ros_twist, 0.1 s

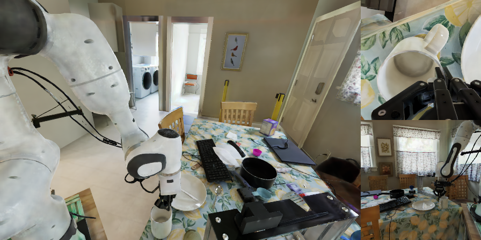R 346 -103 85, 0 -1 -100, 97 25 0, 5. Camera 101 -419 650, 61 68 -40, 76 -65 5

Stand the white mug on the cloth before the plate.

twist: {linear: {x: 0.000, y: 0.000, z: 0.000}, angular: {x: 0.00, y: 0.00, z: 0.00}}
gripper: {position: 0.034}
